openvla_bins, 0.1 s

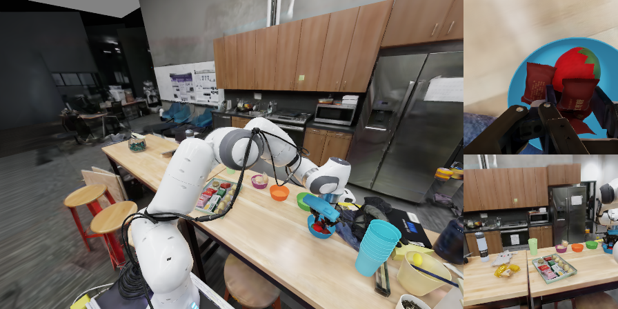R 421 328 756, 2 90 44, -53 -36 77, 39. Camera 701, -5 -90 -44

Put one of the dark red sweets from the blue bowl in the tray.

128 128 128 128 128 127 113
